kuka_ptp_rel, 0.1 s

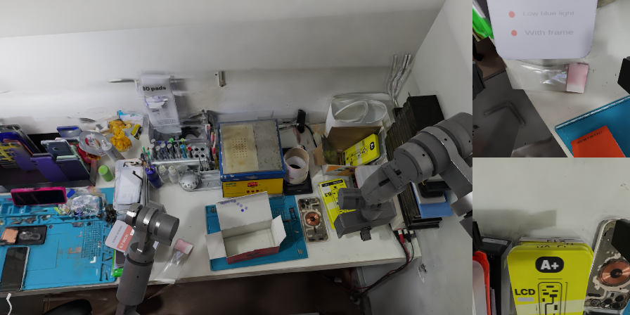R joints 0 98 79 86 -151 -9 -14, 402 -333 79, 0 0 -100, -17 99 0, 96. L joints 62 103 -77 -94 18 128 -91, 391 312 143, 2 4 -100, 92 -40 0, 96. Camera 44 51 1379, 45 -1 -89, -7 -100 -2

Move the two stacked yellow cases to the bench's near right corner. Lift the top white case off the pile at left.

R: PTP_REL {A1 -0.07, A2 0.48, A3 -0.31, A4 -0.56, A5 0.12, A6 -0.65, A7 0.37}
L: PTP_REL {A1 0.37, A2 -0.05, A3 0.02, A4 0.06, A5 -0.02, A6 -0.42, A7 -0.08}
